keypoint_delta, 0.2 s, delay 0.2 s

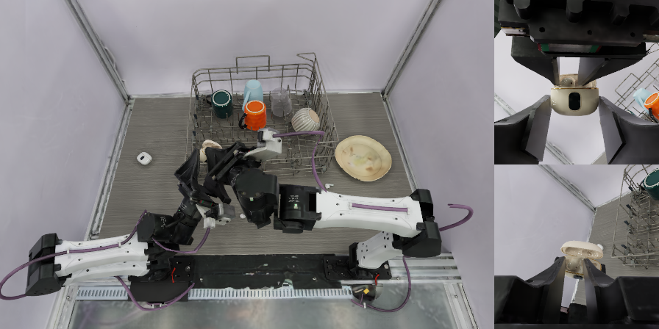R -88 540 356, -40 4 92, 64 72 25, 24. L -111 568 352, 48 -51 71, 66 74 8, 54. Camera 941, -2 86 51, 100 3 0

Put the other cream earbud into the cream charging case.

R595469490487532494516500505 L500500500493492499507508501
